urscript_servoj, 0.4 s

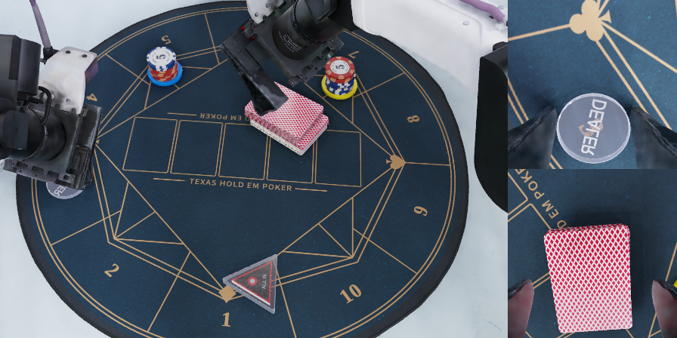R joints 32 135 117 -42 -12 -18, 454 5 69, 31 43 -85, 80 -60 -2, 81. L joints -4 95 44 -6 5 10, 347 272 18, 54 -14 -83, -26 -96 -1, 49. Camera -127 16 731, 56 2 -83, 4 -100 0
servoj([0.5580, 2.3573, 2.0361, -0.7357, -0.2036, -0.3083]) # right
rq_move(15) # right
servoj([-0.0716, 1.6515, 0.7675, -0.1075, 0.0886, 0.1828]) # left
rq_move(111) # left

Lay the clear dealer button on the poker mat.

servoj([0.5550, 2.3577, 2.0399, -0.7392, -0.2019, -0.3076]) # right
rq_move(11) # right
servoj([-0.0721, 1.6408, 0.7764, -0.1057, 0.0892, 0.1876]) # left
rq_move(235) # left
